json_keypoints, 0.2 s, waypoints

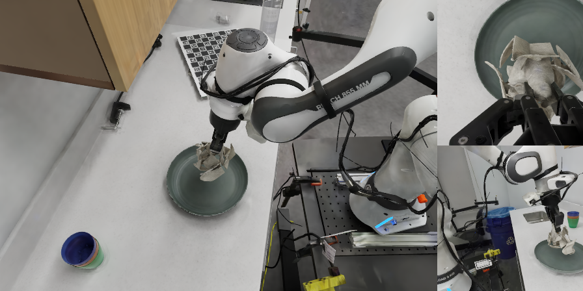R 485 -90 178, 16 -2 -99, 28 96 2, 24. Camera 489 347 827, -1 -56 -83, -100 2 0
{"arm": {"points": [466.1, -87.5, 296.1, 478.7, -111.4, 177.2, 490.8, -69.5, 178.0]}}

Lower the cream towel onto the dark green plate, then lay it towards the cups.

{"arm": {"points": [470.6, -79.9, 289.5, 488.0, -95.3, 171.3, 494.0, -75.8, 171.4]}}
